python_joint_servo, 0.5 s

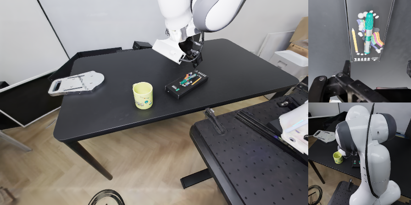R joints 41 12 -3 -137 -39 135 140, 412 214 147, 18 -43 -88, 94 34 3, 88. Camera -50 528 454, 65 -20 -73, -31 -95 -1
arm.servo_j([0.714, 0.217, -0.054, -2.387, -0.677, 2.349, 2.436])
arm.gripper.move(0.088)

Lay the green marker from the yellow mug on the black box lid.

arm.servo_j([0.706, 0.213, -0.040, -2.387, -0.673, 2.321, 2.417])
